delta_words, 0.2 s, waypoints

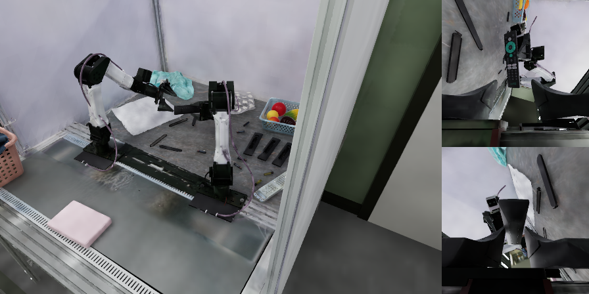R -137 791 1260, -66 29 70, -3 91 -41, 44. L -242 756 1272, 96 27 -12, 27 -96 1, 86. Camera 902, 0 64 77, 100 0 0

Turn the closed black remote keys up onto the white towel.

R left 1 up 32 away 8 tipaway 11 ccw 3 tipleft 3 close 44 L right 8 up 14 near 6 tipnear 4 cw 3 tipright 5 open 1
